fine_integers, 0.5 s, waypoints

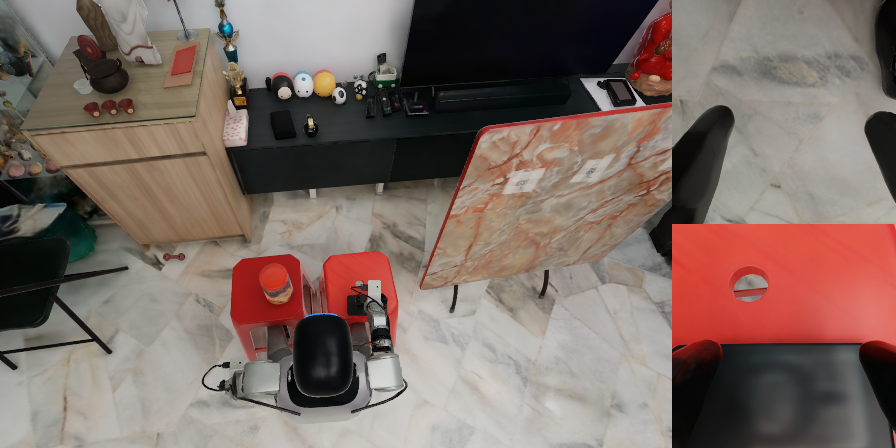R 332 -171 47, 66 -1 -75, -3 -100 -1, 73. L 73 329 -66, 21 21 -95, 3 -98 -21, 73. Camera -129 -22 1289, 54 -3 -84, -5 -100 0
33191,-17125,4734,-29367,476,-11088,7300,7338,32929,-6600,-29083,-158,-3196,7300

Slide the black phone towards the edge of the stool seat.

35300,-16324,3084,-29545,688,-10801,7300,7340,32935,-6597,-29081,-161,-3198,7300
